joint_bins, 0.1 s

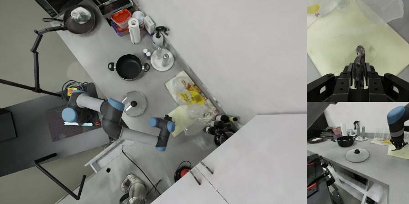R joints -234 -32 50 40 -278 -192, 595 -535 74, 42 -35 -84, -65 -76 0, 17. Camera 490 -398 1473, 7 7 -100, 79 -61 1

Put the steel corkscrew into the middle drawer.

127 124 134 132 132 137 0
